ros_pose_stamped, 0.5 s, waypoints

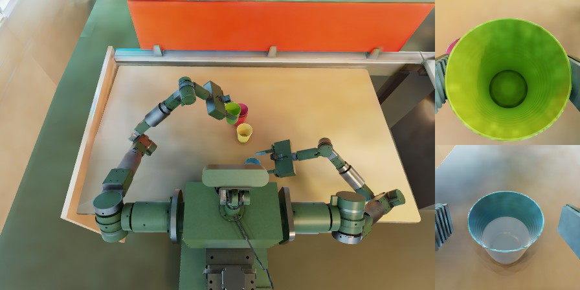R 294 -152 110, 0 88 -47, 100 0 0, 86. L 506 -23 223, 10 -66 -75, -99 -16 2, 77. Camera -179 43 1197, 46 0 -89, 0 -100 1
right_pose: {position: {x: 0.2945, y: -0.1519, z: 0.1095}, orientation: {x: -0.607, y: -0.604, z: -0.365, w: 0.364}}
right_gripper: {position: 0.0860}
left_pose: {position: {x: 0.5060, y: -0.0233, z: 0.2226}, orientation: {x: 0.715, y: -0.603, z: 0.265, w: 0.235}}
left_gripper: {position: 0.0774}

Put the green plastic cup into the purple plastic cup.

right_pose: {position: {x: 0.2944, y: -0.1519, z: 0.1095}, orientation: {x: -0.607, y: -0.604, z: -0.365, w: 0.364}}
left_pose: {position: {x: 0.5758, y: -0.0735, z: 0.2126}, orientation: {x: 0.770, y: -0.540, z: 0.277, w: 0.197}}
left_gripper: {position: 0.0646}
